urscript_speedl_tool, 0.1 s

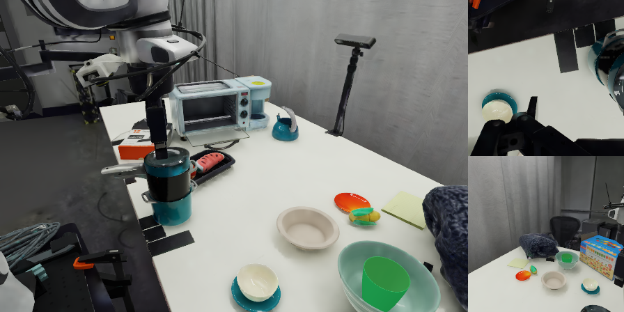R -144 252 499, 0 100 0, -26 0 97, 88. Camera 519, 0 47 88, 100 0 0

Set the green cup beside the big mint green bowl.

speedl(in_tool([-0.218, -0.163, 0.046, -0.01, -0.02, 0.04]), a=5)
rq_move(0)
